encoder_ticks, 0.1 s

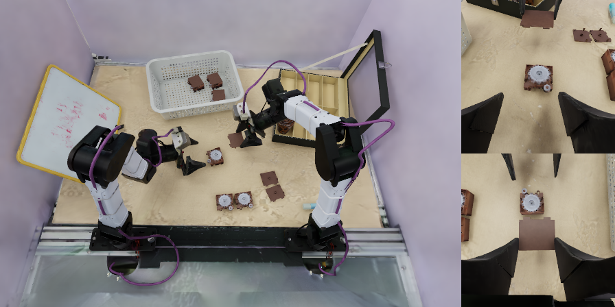R joints 20 110 80 -46 -54 -77, 328 -62 108, -15 80 -58, 97 22 5, 56. L joints -16 106 23 64 53 16, 291 80 55, 30 -93 -20, -95 -31 2, 87. Camera -186 12 975, 46 -4 -89, 0 -100 4
2278,3294,2956,1522,1438,1169,56,1861,3251,2308,2773,2656,2226,87

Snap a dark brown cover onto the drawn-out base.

2279,3320,2961,1499,1430,1141,14,1857,3331,2310,2835,2685,2255,87
